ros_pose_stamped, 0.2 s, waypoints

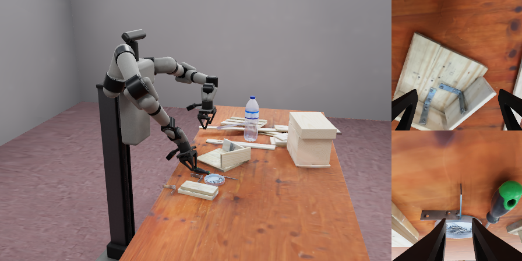R 334 -93 51, 42 -2 -91, 5 100 0, 27. L 308 185 174, 0 0 -100, -4 100 0, 89. Camera 923 -1647 847, -33 88 -34, 94 35 0
right_pose: {position: {x: 0.3341, y: -0.0934, z: 0.0512}, orientation: {x: 0.025, y: 0.976, z: -0.007, w: 0.217}}
right_gripper: {position: 0.0272}
left_pose: {position: {x: 0.3077, y: 0.1849, z: 0.1745}, orientation: {x: -0.020, y: 1.000, z: -0.001, w: 0.001}}
left_gripper: {position: 0.0892}

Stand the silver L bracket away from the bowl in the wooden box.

right_pose: {position: {x: 0.3330, y: -0.0906, z: 0.0510}, orientation: {x: 0.022, y: 0.976, z: -0.003, w: 0.216}}
right_gripper: {position: 0.0268}
left_gripper: {position: 0.0889}
